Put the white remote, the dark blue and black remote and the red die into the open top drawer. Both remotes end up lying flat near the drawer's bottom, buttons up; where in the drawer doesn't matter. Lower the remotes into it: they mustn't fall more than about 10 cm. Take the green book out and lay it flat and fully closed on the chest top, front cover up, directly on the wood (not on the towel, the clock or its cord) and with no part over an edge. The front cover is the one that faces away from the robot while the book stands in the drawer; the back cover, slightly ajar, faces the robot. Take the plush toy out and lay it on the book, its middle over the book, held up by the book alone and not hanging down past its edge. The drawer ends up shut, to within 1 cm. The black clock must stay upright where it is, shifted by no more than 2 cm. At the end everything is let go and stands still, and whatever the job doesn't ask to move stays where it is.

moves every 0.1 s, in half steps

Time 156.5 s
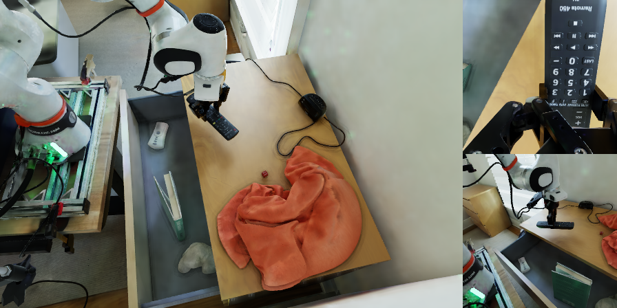C562 R486699392496600500579503562049e408550380

R396478477497558495490
R398478479497558495490
R399480477495560493490
R400480479494560495490
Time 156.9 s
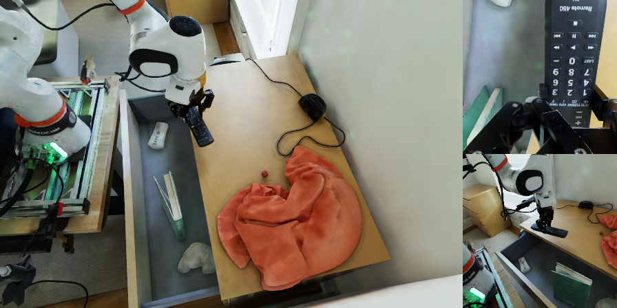C562 R472698389494600500593505537049e398546381

R400480479494560495490
R400480479495558493490
R401486481495558493490
R400492479495558493490
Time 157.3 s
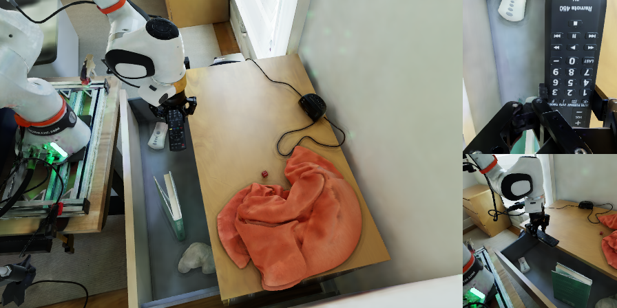C562 R460698386493600500599507513049e390544382

R411518481495550493490
R425542484494544492490
R439556489495536493490
R458574492497524495490
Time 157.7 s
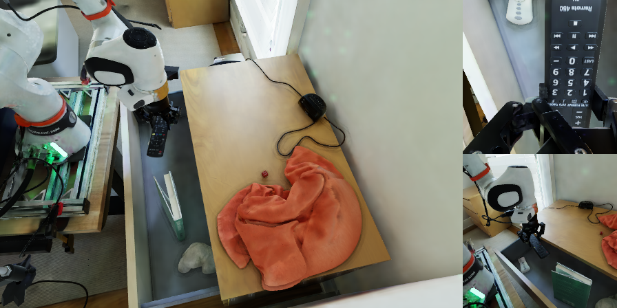C562 R448703383495600500599505489049e388544382

R476588497498514497490
R487602499499508498490
R491588504503506501490
R493594505504506502490
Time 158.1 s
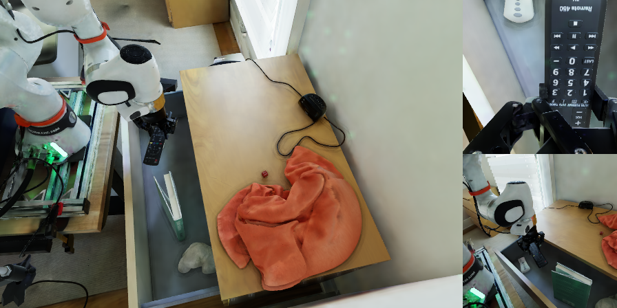C562 R445715382496600499599504484049e404548378

R501594509
R505600514
R501582516
R499588516
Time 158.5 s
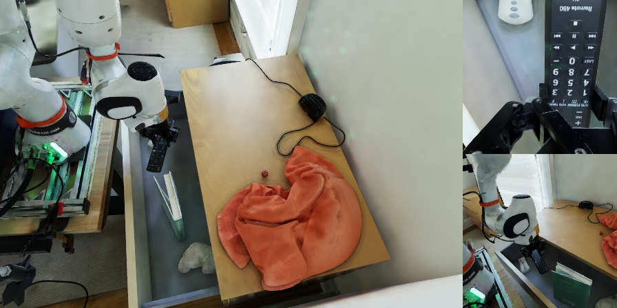C562 R445726382495600499598505483049e420557380

R498590511
R498598508
R497580507
R496586505
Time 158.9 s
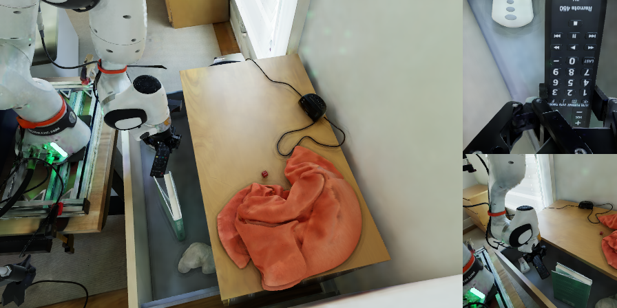C562 R445739382495600500599505485049e435571384

R496588505
R497592507
R496578508
R494572509
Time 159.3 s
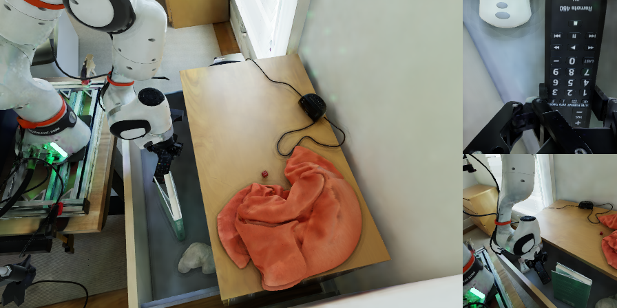C562 R445750382494600499599505484049e444583387

R495562511
R496552512
R497542514
R496534515
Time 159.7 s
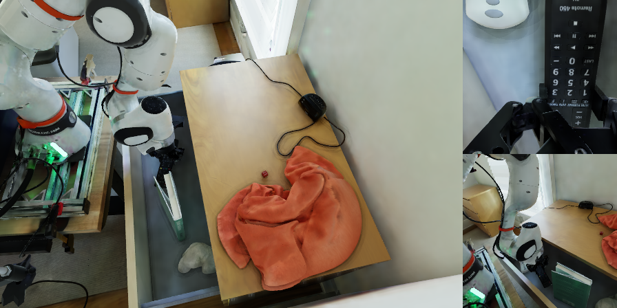C562 R444760381494600499599506484049e449593388

R495528513
R495522513
R494520512
R495518513
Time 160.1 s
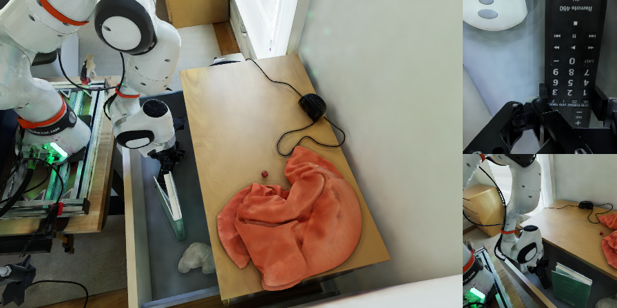C562 R444763381494600499599505484049e451597388

R494518512
R495512513
R494506512501500497518
R492502513501500497518
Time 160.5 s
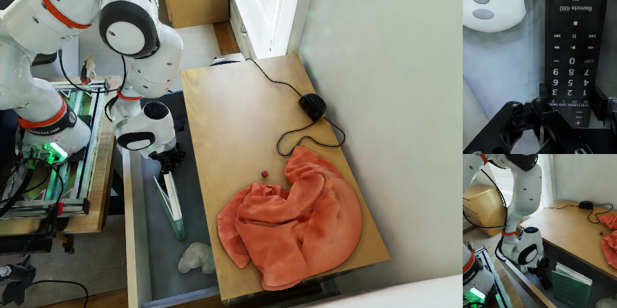C562 R444766381494600499599505484051e451600389

R492498513501500497518
R492496513501500497514
R492496513
R490496510
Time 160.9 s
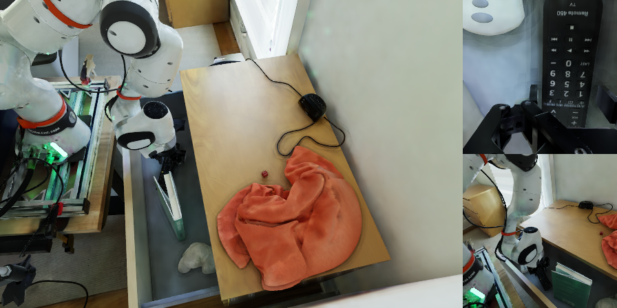C562 R445766382495600499599505485067e452601389

R488496508
R490496502
R492496498
R497496495
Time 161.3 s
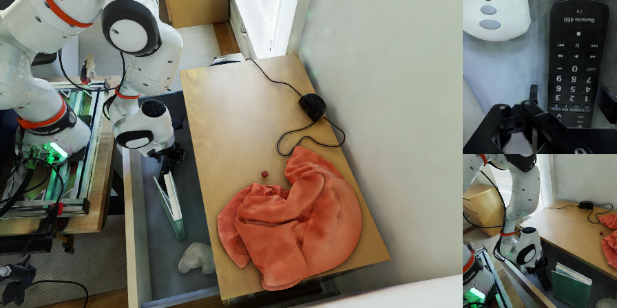C562 R444766383496600499599504484067e451601391

R499496496
R502496496
R502496496
R502498496
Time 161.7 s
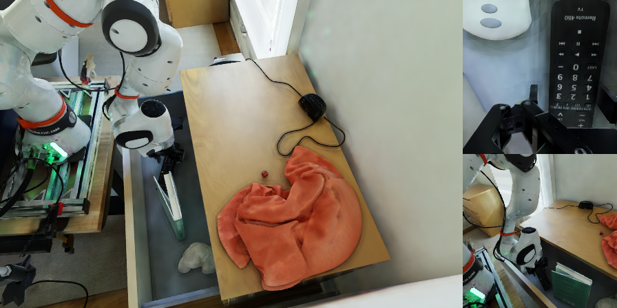C562 R443766383496600499599504484067e451601391

R503498498
hold
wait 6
R503460501
R503424501
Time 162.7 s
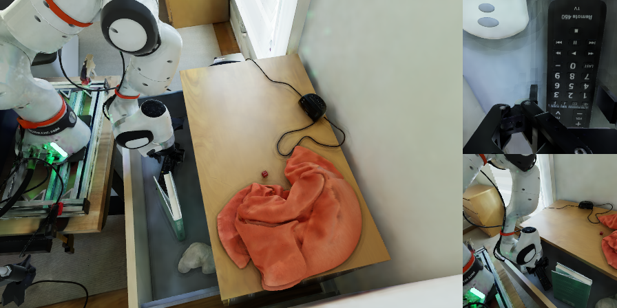C562 R444764383496600499599503484067e450599391

R501382502
R497350499
R494332499
R492324498
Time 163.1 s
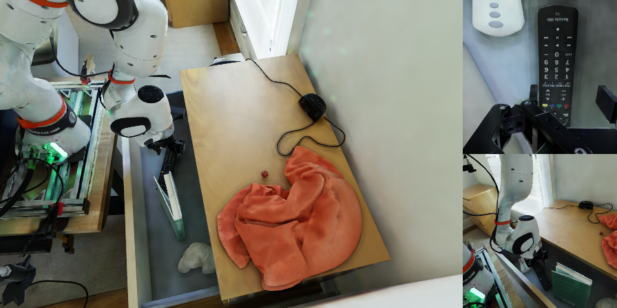C562 R446747383497600499598503482067e441580389

R491322497
R491324497
R490328500503494501500
R494330499503494501500
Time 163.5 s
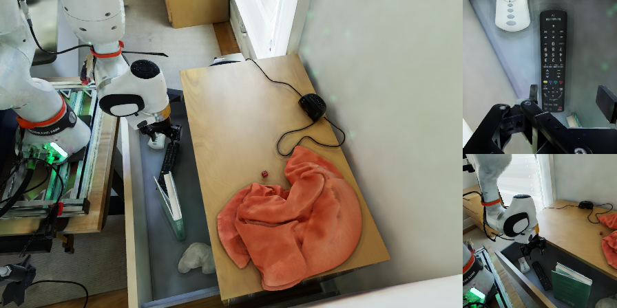C562 R446724385495600500598505481067e417556382

R498332487500492500500
R503332473497490499500e231422540
R509360450497484499500e284450543
R519388433498478497500
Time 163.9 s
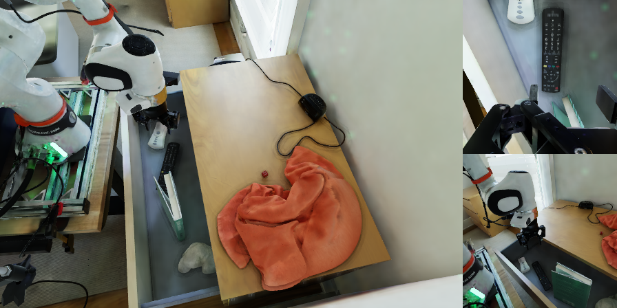C562 R447705382493600500598506484067e390544382

R521422422498478497500
R523462411500478500500
R527488406502476503500
R533502400502472506500
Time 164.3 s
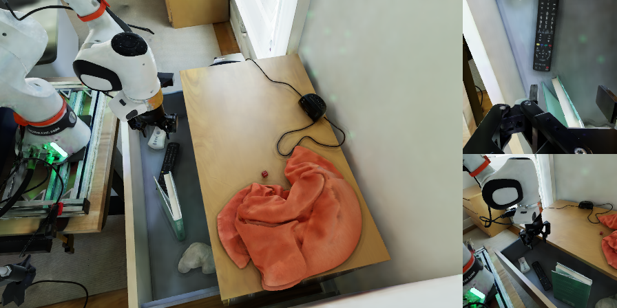C562 R448696369496600499600503494067e377543383

R532504424502478506500
R540508424500478507522
R543510419500476507522
R547512407500472507522
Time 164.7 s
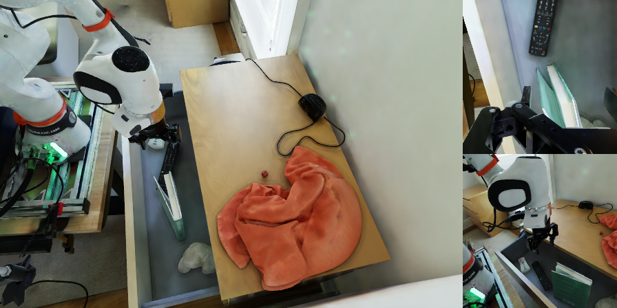C562 R451696359496600499600504503084e380543380

R541512423500478507510
R540512417500478507500
R541514411500474507500
R540512404500472507500
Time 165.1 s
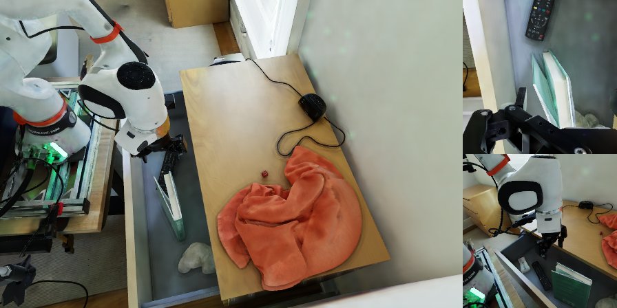C562 R454696349496600499599505513089e386543376

R537512416500478507500
R534512423498480508500
R533512431497480507500
R530512435497482507500
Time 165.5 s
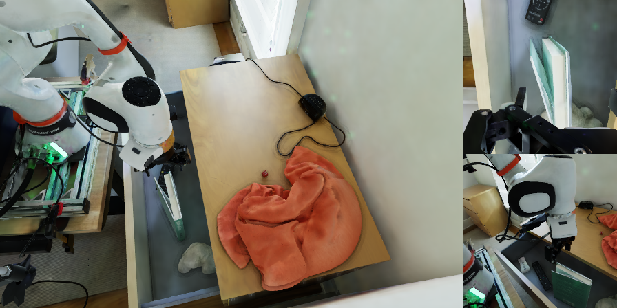C562 R457697341495600499598505519089e390544373

R527510440499482506500
R525510444499484506500
R521510449499486506500
R520508452499488506500
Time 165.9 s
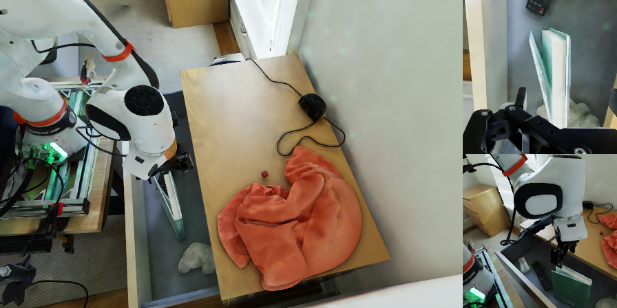C562 R459697335495600498597506524089e393545370

R520508455497488507500
R518508456497488507500
R518508456497488507500
R517508461499490506500
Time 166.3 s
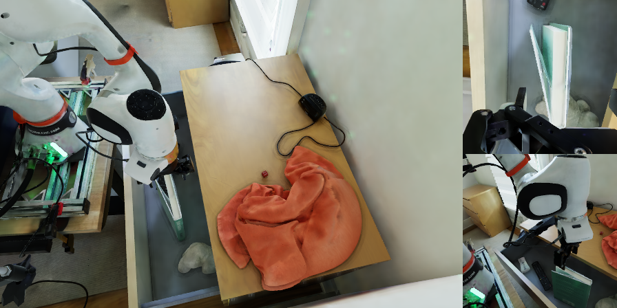C562 R459697333494600498596506526089e394545369

R515508465499490506500
R514508471499492506500
R513508474499492506500
R513508474499492506500
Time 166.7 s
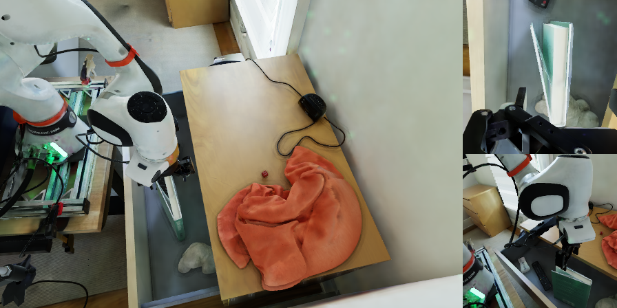C562 R460698332494600498596506527089e395546369

R513508474499492506500
R513508476498494504500
R510506483
R504506492
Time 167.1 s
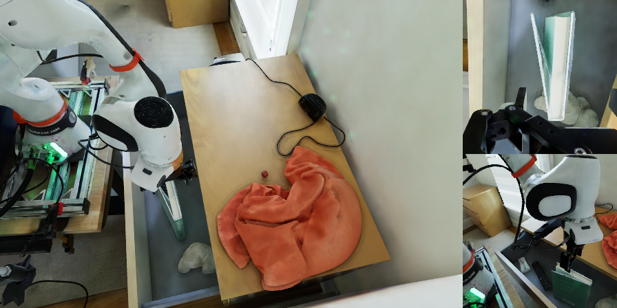C562 R461699329492600497595508530089e398547367

hold
R498498501
R498494504
R498494504
R498494504
R498494504
R498494504
R498494504
R498494504
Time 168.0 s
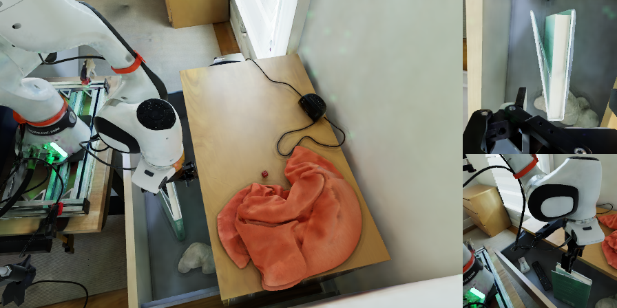C562 R462699328492600497595509530089e399547367

R498494504
R495496503
R493498505
R493500505
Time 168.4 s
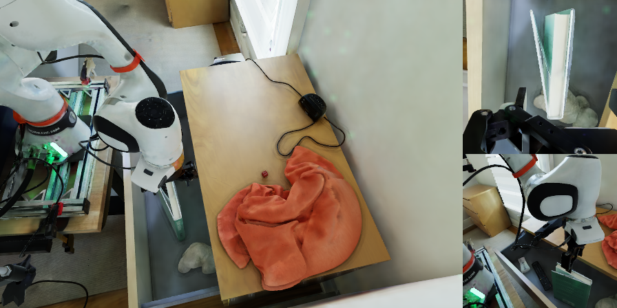C562 R461698328492600497595508530089e398547367

R495500503
hold
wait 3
R500532500
R497560499
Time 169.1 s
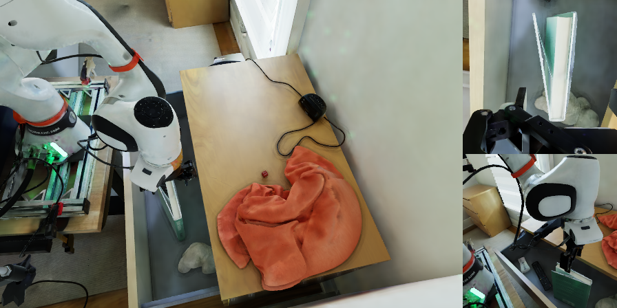C562 R460699329492600497595509530089e398547367

R498580497
R499602496
R500616490
R500624490
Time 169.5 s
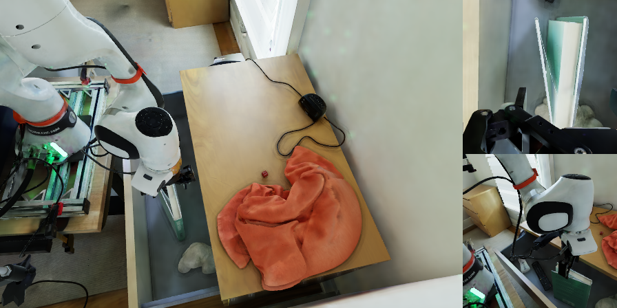C562 R458709330492600497595508531089e405550363

R505602489
R511578488
R517554486
R520534486499502498460
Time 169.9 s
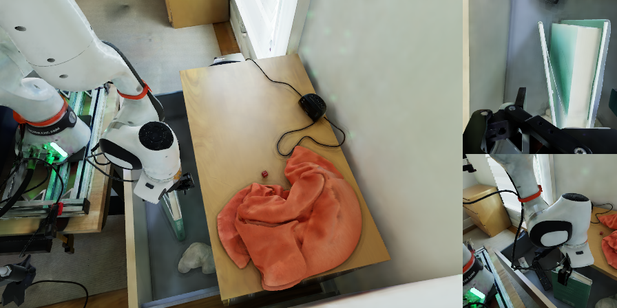C562 R457719329491600498595509531088e414556358

R518522487499502498460
R516518489499502498460
R513518491499502498460
R513518491499502498460
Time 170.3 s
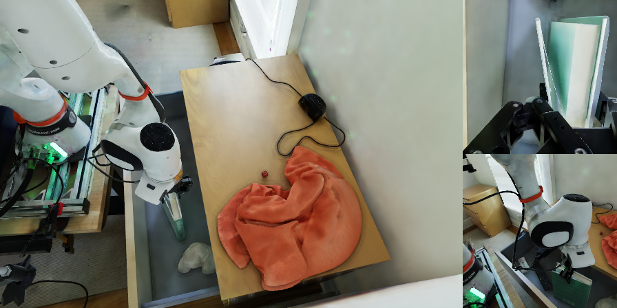C562 R458720329492600498595509531042e414556357

R513518491499502498460
R512518492500502500465
R509518496500502500474
R509518496500502500474
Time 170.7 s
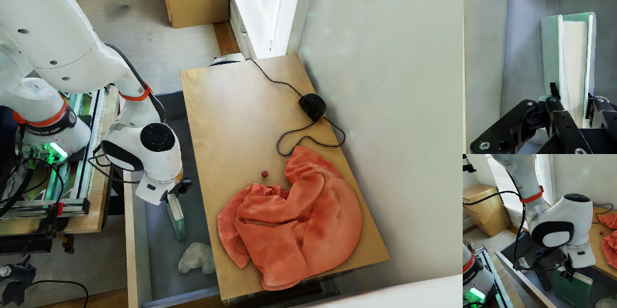C562 R458719329492600497595508531027e414556357

R509518496500502500474
R509518496
R509518496
R509518496
R509518496
R509496496
R509472496
R509440496
R508408497
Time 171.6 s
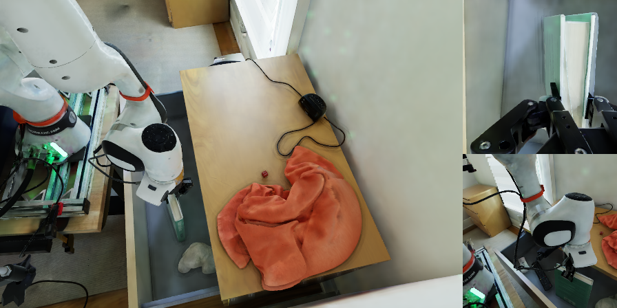C562 R459718328491600497595509531026e414556358

R504412499
R501424504
R496446508
R491464511
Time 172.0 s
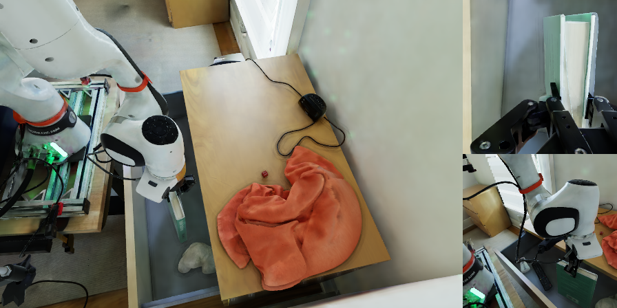C562 R461711326492600496595509531026e409552361

R486476512
R486476512
R490476510
R495476506
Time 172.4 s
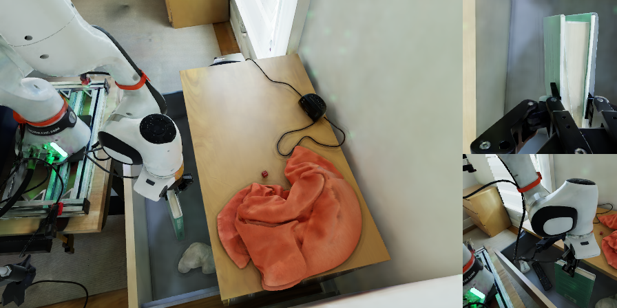C562 R459710328491600497595509529026e407551361

R498482504
R501490502
hold
R502506499
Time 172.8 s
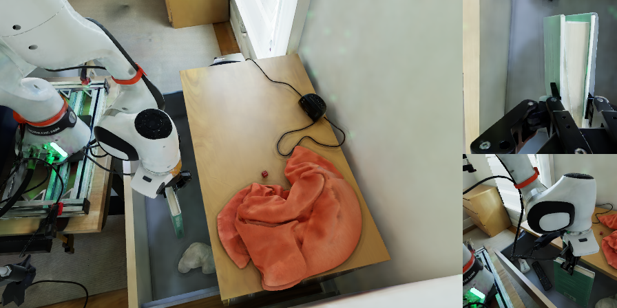C562 R459707328492600497595508530026e404550363

R503508498
R503508498
R503508498
R503508498
R503508498
R503508498
R505506497
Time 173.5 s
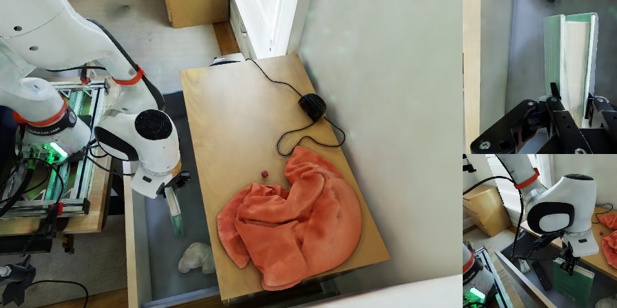C562 R458708329492600498595509530026e404550363

R507504495
R508502494
R508500494
R507500495
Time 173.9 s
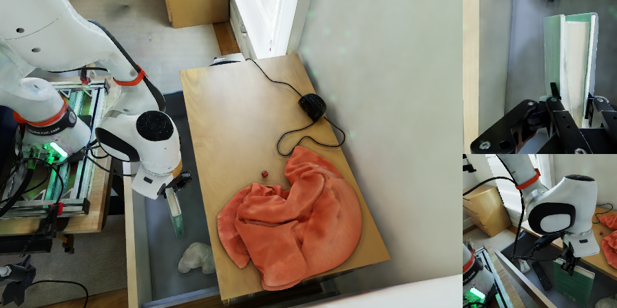C562 R459708328492600498595509530026e405550362

hold
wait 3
R498460501
R498420501
R496372501
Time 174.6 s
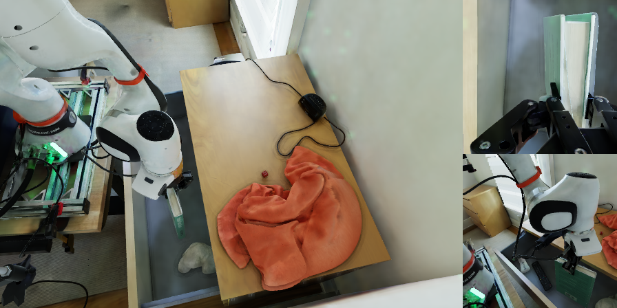C562 R460705327492600498595508530026e402549364

R493334505
R490360507
R486354512
R483354514
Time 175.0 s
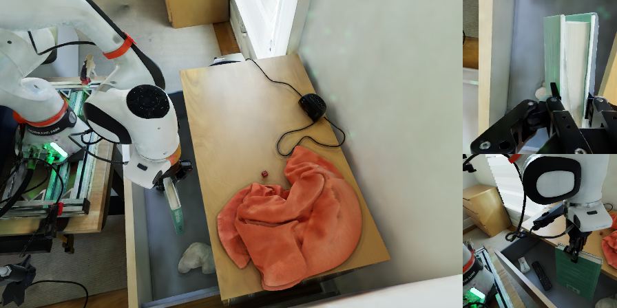C562 R462687326493600497595508530026e389544371

R480344514
R485330510
R496326519502496499490
R504328531505490494490
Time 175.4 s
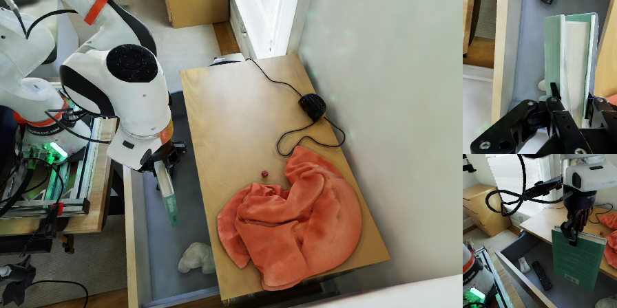C562 R461666327492600498595508531026e374542380

R519372555512480489490
R531414576520472486490
R525454568518476490490
R529484570520474491490
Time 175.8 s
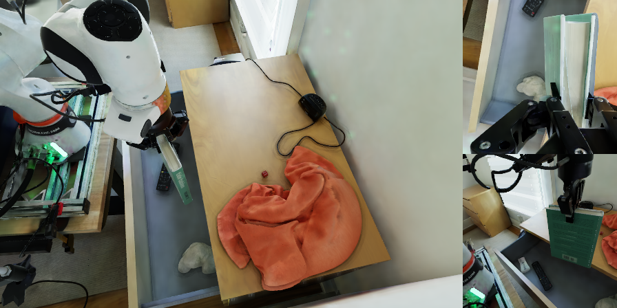C562 R465650335499600505591499542026e365543385

R533498572522470490490
R528498558519476489490
R532504563519474489490
R538508569523472487490
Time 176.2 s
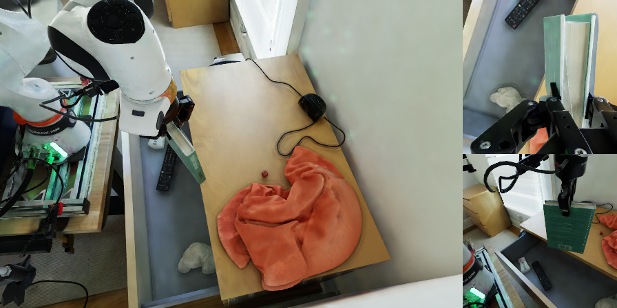C562 R470650346505599516582487555026e365543383

R533508555518476487490
R539512560520474486490
R543514565521472485490
R536510555518478487490
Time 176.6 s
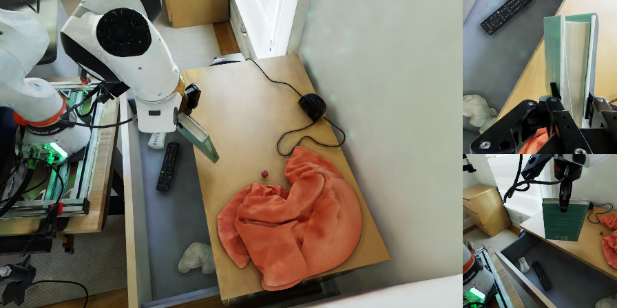C562 R475652354508596526573476564026e367543381

R540510562519474489490
R545510569523472487490
R542506556519476489490
R547506560519474489490
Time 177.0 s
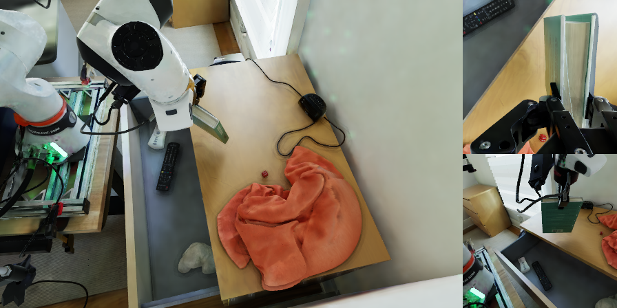C562 R479654364511592537561464571026e371542378

R550508565521472485490
R543504555519478489490
R547506560521474488490
R548506566523472487490
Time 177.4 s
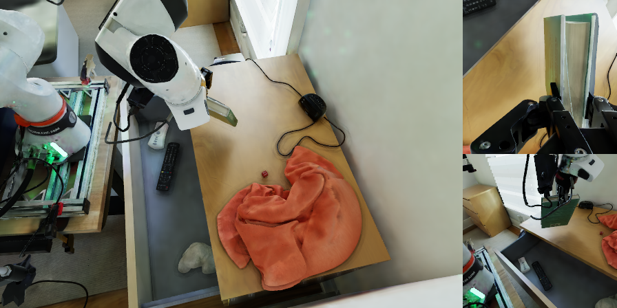C562 R486656374512587548546452575026e378542376

R542504556520476491490
R543504565522472492490
R546504573525468490490
R538500561522474492490
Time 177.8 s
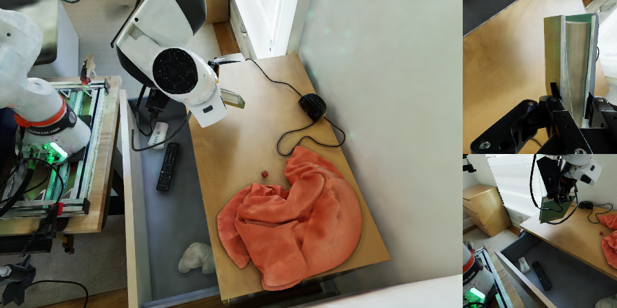C562 R491658382511582556533443576026e385543375

R541504566523472491490
R543504572525470490490
R536500563522474492490
R538512566523474494490
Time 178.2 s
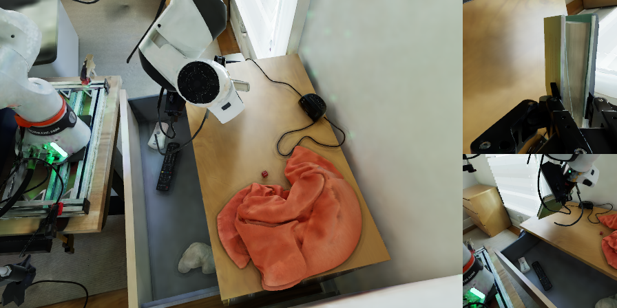C562 R497659392508574566515433573026e395545375

R542520571524470493490
R536520565523474494490
R530544554519478496490
R525564543513484498490
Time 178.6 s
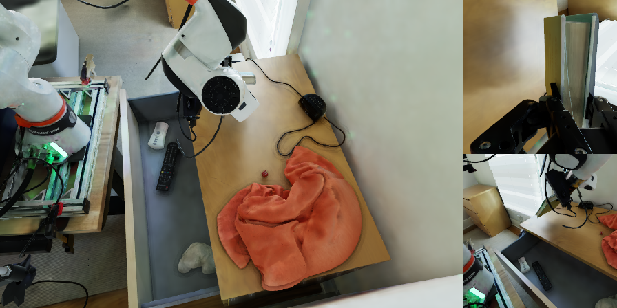C562 R502663399504569573503427569026e404548375

R518578536513486501490
R511562529509490503490
R508542522508496504490
R509522516505498504490
